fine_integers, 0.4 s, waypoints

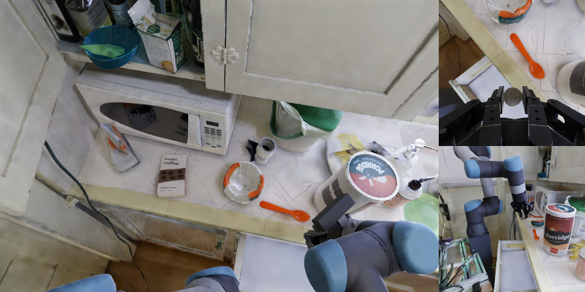R 225 -267 167, 31 14 -94, 41 -91 0, 25. Camera 145 3 883, 46 -13 -88, -26 -97 0
22487,-26653,16725,-29582,-6288,-5171,2508

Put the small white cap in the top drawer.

17856,-31876,3982,-30162,-4101,-5359,42
